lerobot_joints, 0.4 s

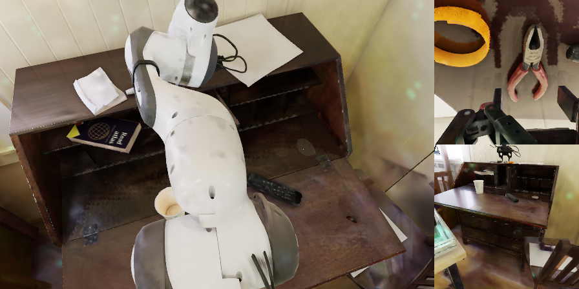R joints 16 49 2 -52 18 136 -32, 856 313 270, 46 40 -80, -65 76 0, 66. Camera 197 69 837, 55 9 -83, 15 -99 0
{"j1.pos": 16.1, "j2.pos": 49.2, "j3.pos": 2.3, "j4.pos": -52.4, "j5.pos": 17.7, "j6.pos": 135.7, "j7.pos": -31.5, "grip.pos": 74}

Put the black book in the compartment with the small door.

{"j1.pos": 24.3, "j2.pos": 33.3, "j3.pos": -3.9, "j4.pos": -70.5, "j5.pos": 7.9, "j6.pos": 137.5, "j7.pos": -24.9, "grip.pos": 74}
